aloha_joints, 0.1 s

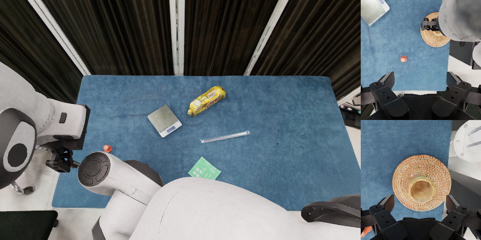R joints 16 8 41 -144 -10 149 109, 251 142 101, 0 -1 -100, -100 -1 0, 85. L joints -1 -41 0 -153 -1 112 45, 329 244 308, -1 -2 -100, -100 1 1, 85. Camera 174 -29 843, 40 1 -92, 0 -100 -1
[-0.010, -0.710, 0.006, -2.673, -0.019, 1.954, 0.794, 1.00, 0.274, 0.133, 0.707, -2.510, -0.171, 2.599, 1.900, 1.00]

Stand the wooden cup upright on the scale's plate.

[-0.010, -0.710, 0.006, -2.673, -0.019, 1.954, 0.794, 1.00, 0.280, 0.152, 0.699, -2.503, -0.191, 2.607, 1.920, 1.00]
